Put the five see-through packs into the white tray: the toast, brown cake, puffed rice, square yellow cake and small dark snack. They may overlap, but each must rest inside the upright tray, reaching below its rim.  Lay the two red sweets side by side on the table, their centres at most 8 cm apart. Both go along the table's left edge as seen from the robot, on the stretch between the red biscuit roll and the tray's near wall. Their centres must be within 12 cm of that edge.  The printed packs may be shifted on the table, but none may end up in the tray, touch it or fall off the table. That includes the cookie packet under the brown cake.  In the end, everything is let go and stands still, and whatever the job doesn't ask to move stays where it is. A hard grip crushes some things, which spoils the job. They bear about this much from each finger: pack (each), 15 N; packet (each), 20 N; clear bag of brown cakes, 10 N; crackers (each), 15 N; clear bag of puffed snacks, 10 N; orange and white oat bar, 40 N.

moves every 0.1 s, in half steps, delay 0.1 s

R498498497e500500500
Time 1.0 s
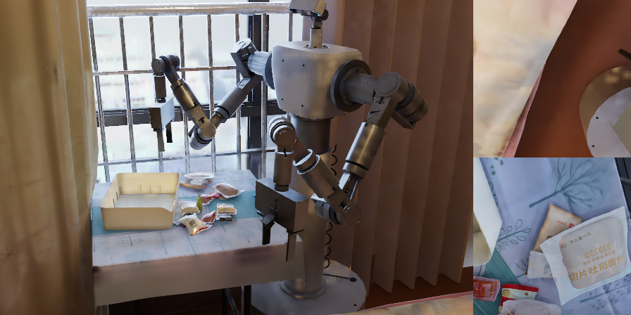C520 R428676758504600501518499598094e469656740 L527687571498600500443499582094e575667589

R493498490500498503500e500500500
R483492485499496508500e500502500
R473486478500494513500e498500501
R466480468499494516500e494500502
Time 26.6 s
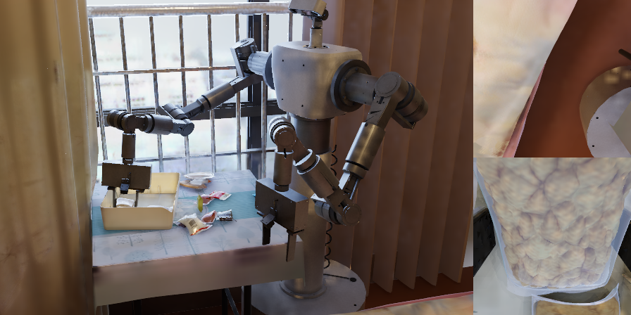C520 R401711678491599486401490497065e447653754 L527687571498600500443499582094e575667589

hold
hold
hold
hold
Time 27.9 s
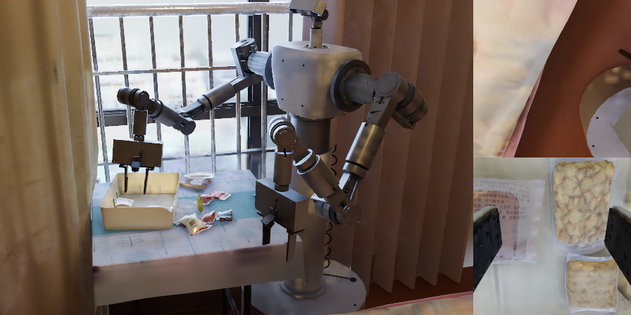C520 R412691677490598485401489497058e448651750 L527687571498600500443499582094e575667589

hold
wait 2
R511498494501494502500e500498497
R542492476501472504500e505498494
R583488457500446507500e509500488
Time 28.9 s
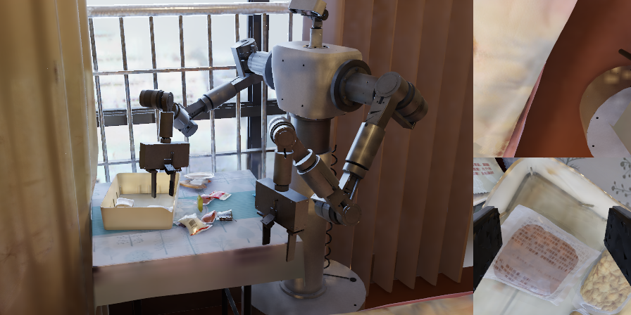C520 R437690668492598483419484444057e451651748 L527687571498600500443499582094e575667589

R685534528518392507500e515500483
R662538550521400504500e512498483
R634540564521412501500e510498487
R595532558517436499500e507498492
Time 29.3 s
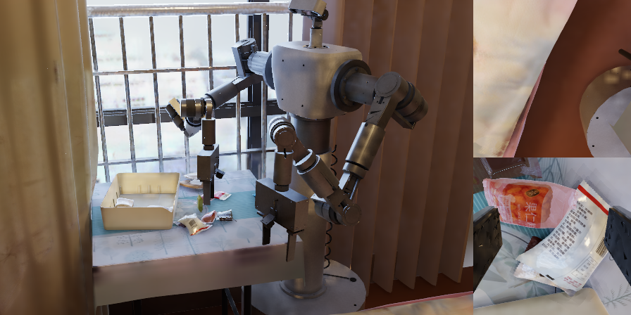C520 R476697672499600492487492401057e454651744 L527687571498600500443499582094e575667589

R552518538510464500500e504498495
R517506515503486500500e502500499
R502502503
hold
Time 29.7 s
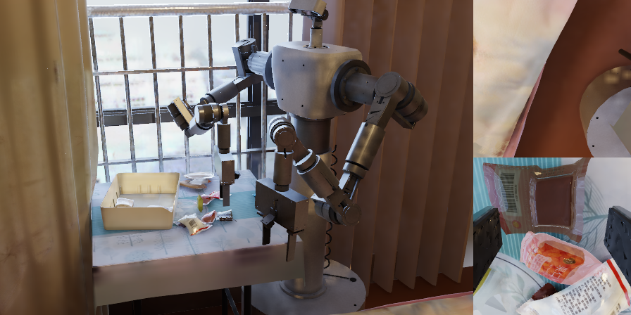C520 R489701681500600500519500402057e455651743 L527687571498600500443499582094e575667589

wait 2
R500522500
R502544499
R500552500e531546514
R500554500501502502500e539554515
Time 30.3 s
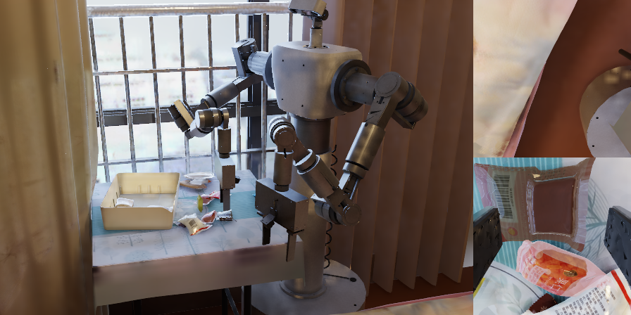C520 R489707681500600500520500402057e456654744 L527687571498600500443499582094e575667589

R504550502
R503544500
R500526500500500500495e528532511
R500508500500500500495e532530506
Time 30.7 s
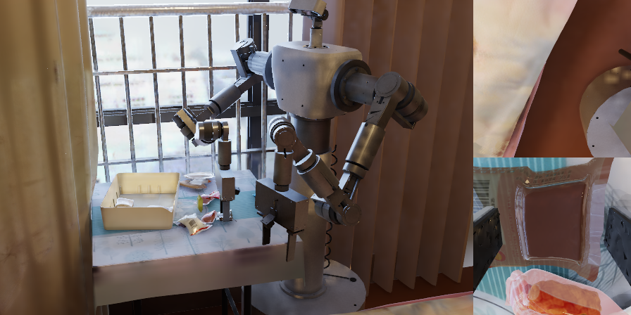C520 R488716681499600500519500402056e461662747 L527687571498600500443499582094e575667589

R501502502500500500495
R501500502500500500495
R500500500500500500495
R500500500500500500495
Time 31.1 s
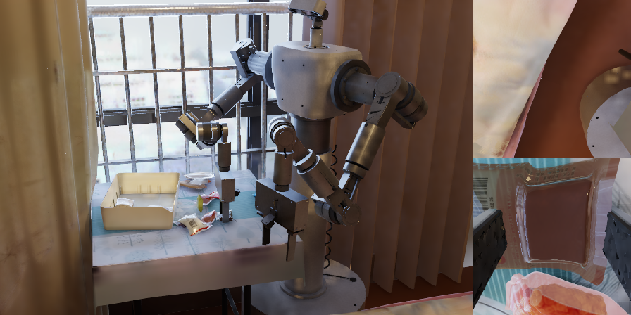C520 R488717681499600500518501402050e464665748 L527687571498600500443499582094e575667589

R500500500500500500495
R500500500500500500495
R500500500500500500495
R500500500500500500495
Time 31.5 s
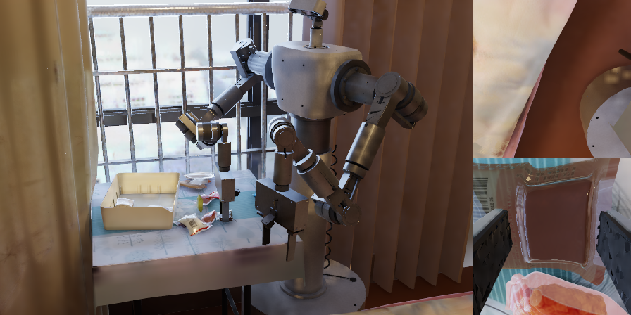C520 R488717681499600500518501402044e464665748 L527687571498600500443499582094e575667589

R500500500500500500495
R500500500500500500495
R500500500500500500495
R500500500500500500495
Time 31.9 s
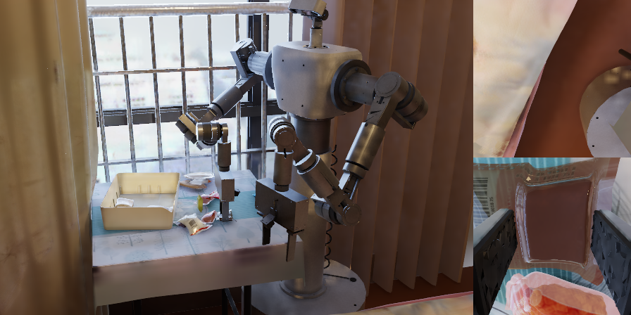C520 R488717681499600500518501402039e464665748 L527687571498600500443499582094e575667589

R500500500500500500495
R500500500500500500495
hold
hold
